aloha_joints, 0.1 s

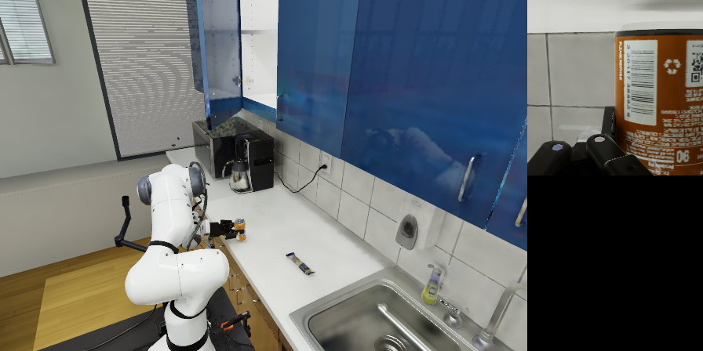R joints 81 55 -6 -98 -87 104 150, 390 540 68, 98 -15 -16, 15 99 0, 58. Camera -70 -620 941, 41 81 -42, 89 -45 0
[1.418, 0.965, -0.108, -1.706, -1.511, 1.820, 2.625, 0.66]

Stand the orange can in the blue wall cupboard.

[1.416, 0.758, -0.136, -1.876, -1.597, 1.885, 2.590, 0.20]
